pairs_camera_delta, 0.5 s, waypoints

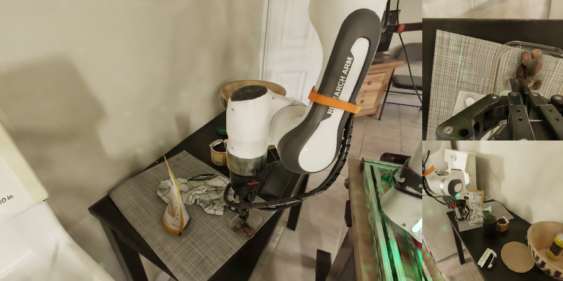R 89 198 619, 5 85 53, -57 46 -68, 6. Camera 542, -4 -84 -54

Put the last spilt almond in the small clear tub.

position x=-6 y=-1 z=+1 rotation rx=+0.3 ry=+0.1 rz=+0.1 grip=-6
